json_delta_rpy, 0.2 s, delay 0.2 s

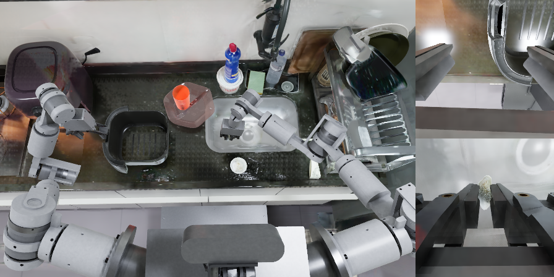R 472 -66 -49, 8 3 -100, -12 -99 -4, 11. L 392 468 205, -1 -1 -100, -1 -100 1, 74. Camera -14 37 1298, 34 0 -94, -1 -100 0

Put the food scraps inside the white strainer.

{"right": {"position": {"x": -9.4, "y": -12.0, "z": 41.2}, "rotation": {"roll": -1.2, "pitch": -1.4, "yaw": -5.8}, "grip": 0.00}}
